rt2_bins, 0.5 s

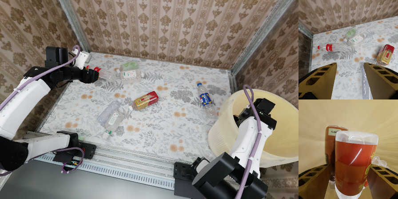R 202 -461 135, 23 -29 -93, -49 -86 15, 71. L 328 275 244, 73 -19 -65, -25 -97 0, 61. Camera -92 -100 751, 53 10 -84, 19 -98 0

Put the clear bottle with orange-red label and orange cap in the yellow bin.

0 125 129 172 131 123 121 60 128 128 128 128 128 128 89
